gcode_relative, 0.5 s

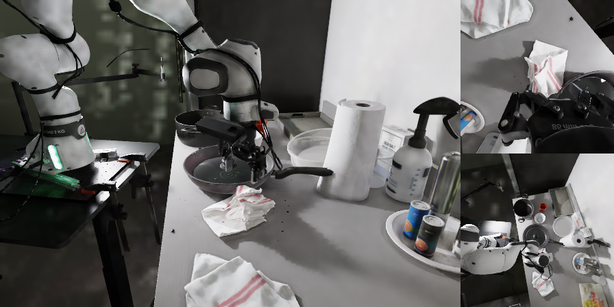R 569 -78 117, 0 0 -100, -82 57 0, 88. Camera 671 -777 503, -17 90 -41, 98 18 -1

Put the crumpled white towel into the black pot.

G91 G1 X3.6 Y-10.4 Z-0.6 A0.0 B0.0 C0.0 S88.4
